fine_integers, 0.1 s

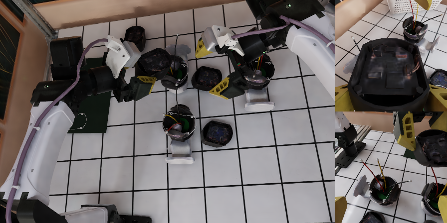R 332 47 256, -31 85 -42, 94 35 0, 92. L 354 197 234, 48 -71 -52, -83 -56 0, 60. Camera -10 -20 877, 36 22 -91, 8 -98 -20
33151,4726,25634,-11951,-17129,-7664,9233,35350,19724,23393,21225,-11199,11927,6038

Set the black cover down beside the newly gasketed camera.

33152,4729,25645,-11931,-17113,-7670,9300,31518,17128,24994,19736,-12458,11402,4048
